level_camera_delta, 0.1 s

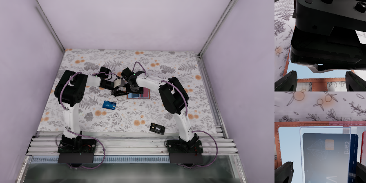R 16 832 471, 1 97 25, 100 -1 0, 69. L -46 813 470, 89 45 -3, -2 -2 -100, 58. Camera 850, 4 87 49, 100 -4 0

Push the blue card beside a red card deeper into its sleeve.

R500474499500500500502 L500500500500500500499
